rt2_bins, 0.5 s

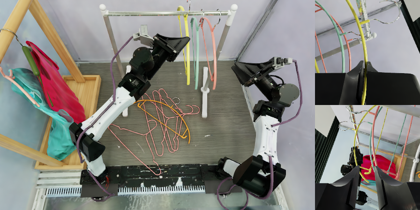R 336 -291 436, 79 57 22, 31 -7 -95, 31. L 403 -89 505, 75 -62 25, -36 -5 93, 6. Camera -86 28 947, 46 -2 -89, -3 -100 1

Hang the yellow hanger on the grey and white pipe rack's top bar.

0 128 128 128 128 128 128 162 132 127 115 128 128 128 255
